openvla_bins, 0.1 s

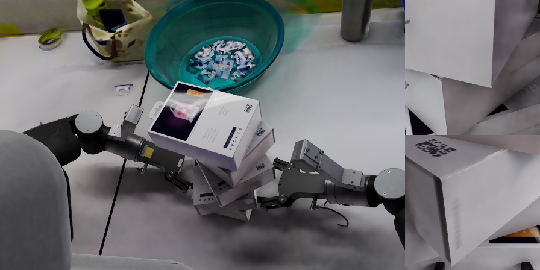R 128 100 854, -79 2 61, 34 -82 46, 70. L -6 80 904, 94 34 -5, -32 82 -47, 70. Camera 802, -21 -54 -82

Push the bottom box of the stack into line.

131 128 129 128 128 128 255 125 128 130 128 128 128 255
